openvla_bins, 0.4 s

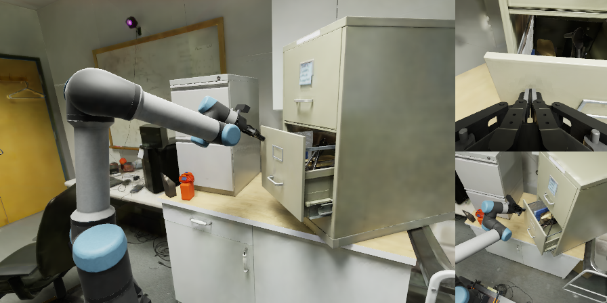R 147 -62 983, 81 43 39, 34 20 -92, 1. Camera 563, -6 -97 -23

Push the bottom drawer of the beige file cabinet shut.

140 127 131 128 129 126 1
